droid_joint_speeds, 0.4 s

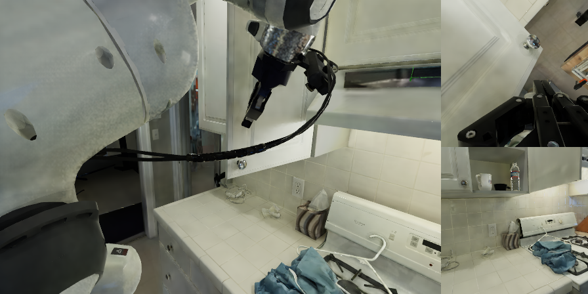R joints 55 -47 -50 -93 -5 74 -115, 375 -115 622, 13 53 -84, -79 -46 -41, 0. Camera -34 -443 698, 68 69 -26, 71 -70 0

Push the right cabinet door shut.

[0.03, -0.01, -0.05, 0.00, 0.01, 0.03, -0.01, 0.99]
